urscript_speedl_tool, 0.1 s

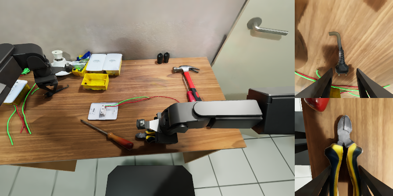R 42 507 147, -29 96 -3, -2 2 100, 46. L -429 479 354, -18 98 -10, 50 1 -86, 41. Base. Camera 525, 0 85 53, 100 0 0

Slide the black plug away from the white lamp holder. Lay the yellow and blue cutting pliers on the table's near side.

speedl(in_tool([0.000, 0.000, 0.000, 0.00, 0.00, 0.00]), a=5) # right
rq_move(255) # right
speedl(in_tool([-0.004, -0.002, 0.016, 0.00, 0.00, 0.00]), a=5) # left
rq_move(149) # left
set_base([0.000, 0.000, 0.00])
